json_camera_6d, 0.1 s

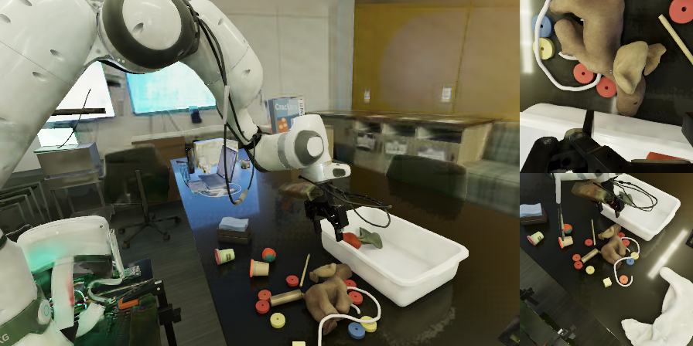R 199 183 735, 21 97 13, -45 -2 89, 84. Camera 555, -7 -95 -30
{"arm": {"position": [0.199, 0.183, 0.735], "rotation": [-0.866, 0.244, -0.436, -0.454, -0.020, 0.891], "gripper": 0.084}}

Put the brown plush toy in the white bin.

{"arm": {"position": [0.207, 0.194, 0.747], "rotation": [-0.851, 0.259, -0.458, -0.470, 0.017, 0.883], "gripper": 0.084}}
